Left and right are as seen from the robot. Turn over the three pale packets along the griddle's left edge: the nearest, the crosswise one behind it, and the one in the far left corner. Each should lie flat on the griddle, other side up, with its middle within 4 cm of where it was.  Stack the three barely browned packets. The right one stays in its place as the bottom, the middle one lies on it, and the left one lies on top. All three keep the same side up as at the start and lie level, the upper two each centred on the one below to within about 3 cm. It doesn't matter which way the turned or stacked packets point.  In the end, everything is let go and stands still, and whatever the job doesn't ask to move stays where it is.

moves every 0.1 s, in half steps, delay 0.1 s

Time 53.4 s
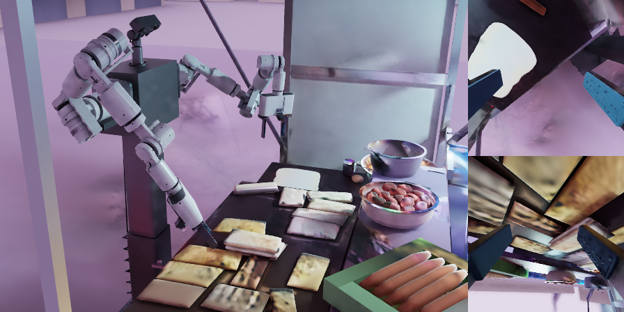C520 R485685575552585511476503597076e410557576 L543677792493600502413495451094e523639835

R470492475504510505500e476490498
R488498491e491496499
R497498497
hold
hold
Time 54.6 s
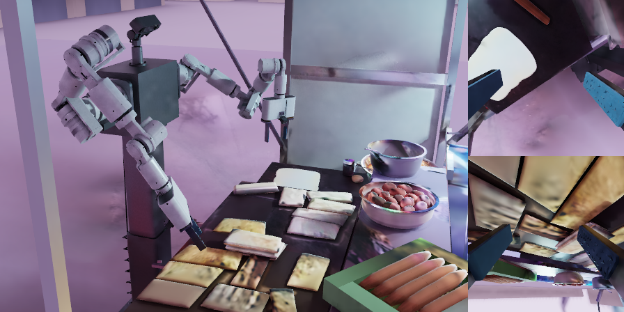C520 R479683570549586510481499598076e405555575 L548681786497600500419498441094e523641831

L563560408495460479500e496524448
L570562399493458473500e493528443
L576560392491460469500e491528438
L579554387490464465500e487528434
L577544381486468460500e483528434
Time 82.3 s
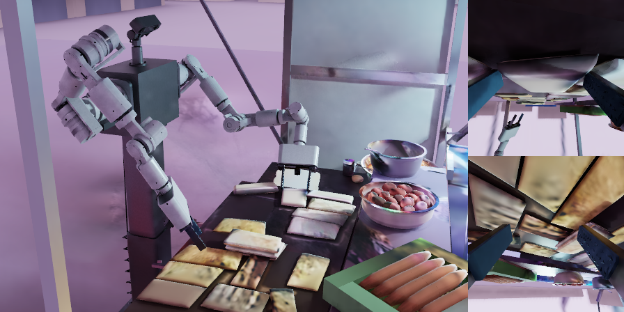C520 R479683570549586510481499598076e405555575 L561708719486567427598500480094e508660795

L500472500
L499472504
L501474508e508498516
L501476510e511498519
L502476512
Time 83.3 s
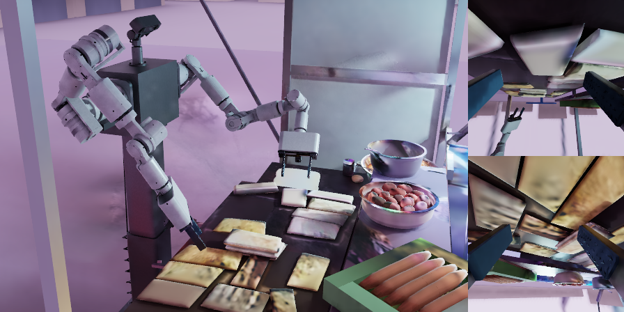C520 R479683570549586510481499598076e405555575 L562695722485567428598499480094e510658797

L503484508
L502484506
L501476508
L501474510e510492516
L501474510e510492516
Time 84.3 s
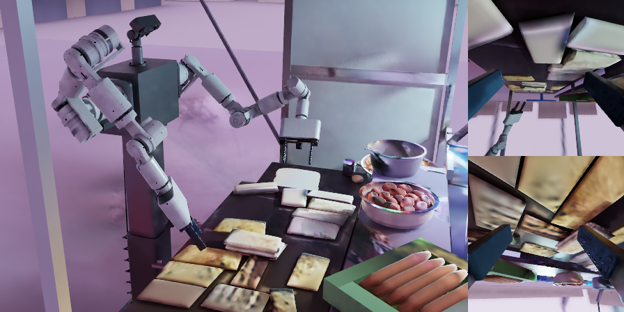C520 R479683570549586510481499598076e405555575 L563682727486567428598499480094e514654800

L501476510
L503474509
L501474510
L501474510
L501474510
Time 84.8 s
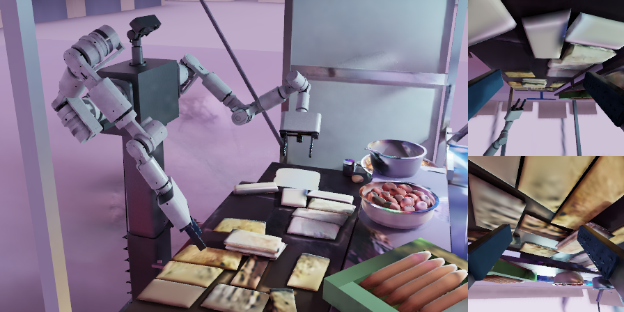C520 R479683570549586510481499598076e405555575 L563676729486567428598499480094e516651801

L501472510
L501476508
L501488504
hold
hold
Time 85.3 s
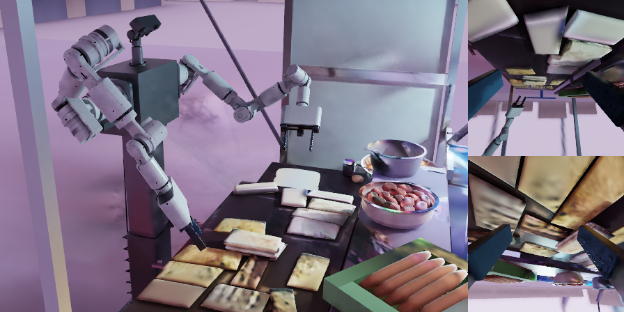C520 R479683570549586510481499598076e405555575 L564670731486567427598499480094e517648801

hold
hold
hold
hold
hold
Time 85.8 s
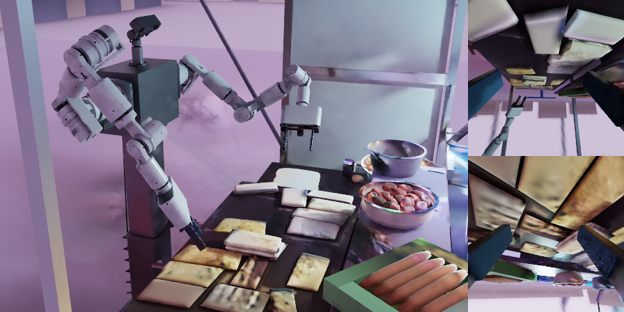C520 R479683570549586510481499598076e405555575 L564670731486567427598499480094e517648802

hold
hold
hold
hold
hold
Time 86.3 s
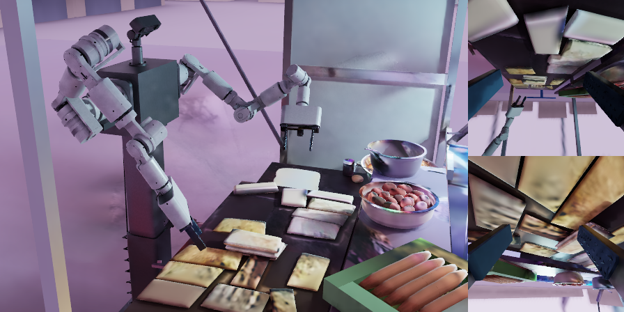C520 R479683570549586510481499598076e405555575 L564670731486567427598499480094e517648802

hold
hold
hold
hold
hold
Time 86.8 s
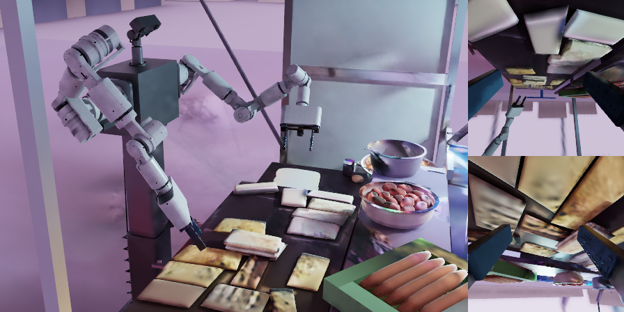C520 R479683570549586510481499598076e405555575 L564670731486567427598499480094e517648802

done
